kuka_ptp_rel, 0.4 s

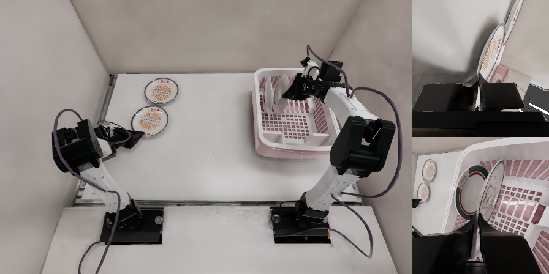R joints -10 105 82 -21 -34 -1, 471 -295 167, 66 44 -61, 25 -90 -37, 4. L joints 28 112 37 31 45 -58, 373 342 18, 77 -39 -50, 47 -19 86, 4. Camera -104 39 843, 48 0 -88, -1 -100 -1

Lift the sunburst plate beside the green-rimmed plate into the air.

R: PTP_REL {A1 2.31, A2 -1.02, A3 0.74, A4 -1.80, A5 5.06, A6 -1.75}
R: GRIP(23.7)
L: PTP_REL {A1 -0.05, A2 -9.52, A3 2.32, A4 -12.47, A5 0.23, A6 0.09}
L: GRIP(0.0)
